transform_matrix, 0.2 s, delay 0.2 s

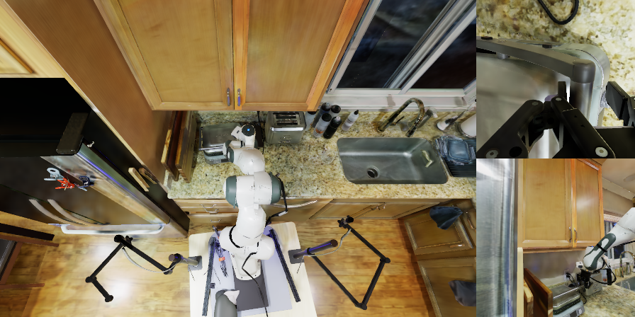R 621 -81 177, 30 2 -95, -96 0 -30, 42. Camera -121 54 1436, 46 -6 -89, -14 -99 0
matrix: 0.008 -0.955 0.296 0.621 -1.000 -0.003 0.019 -0.081 -0.017 -0.297 -0.955 0.177; gripper: 0.042

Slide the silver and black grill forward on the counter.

matrix: -0.009 -0.951 0.309 0.631 -1.000 0.009 -0.002 -0.082 -0.001 -0.309 -0.951 0.172; gripper: 0.003
